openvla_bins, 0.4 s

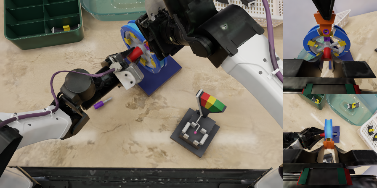R 37 -122 670, -43 -22 88, 74 -64 21, 37. L -18 -105 770, 74 -63 24, 58 78 24, 24. Camera 848, -1 -33 -94

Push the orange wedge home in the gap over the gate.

127 128 128 129 128 127 70 128 128 128 128 128 128 27
